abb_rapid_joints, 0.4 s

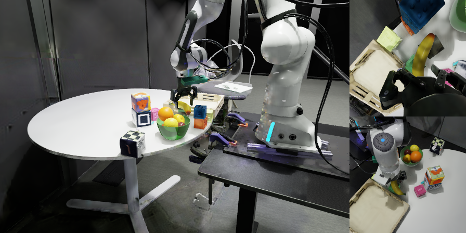R joints -16 27 -6 -132 7 159 8, 476 -205 67, 0 -1 -100, 56 83 -1, 88. Camera -56 918 511, 43 -82 -37, -89 -46 0
MoveAbsJ [-16.1,27.4,-5.9,-132.3,6.6,159.4,7.9], vmax, fine, tool0;
g_MoveTo 87.7;

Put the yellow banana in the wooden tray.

MoveAbsJ [-16.1,26.6,-5.9,-132.9,6.6,159.3,7.9], vmax, fine, tool0;
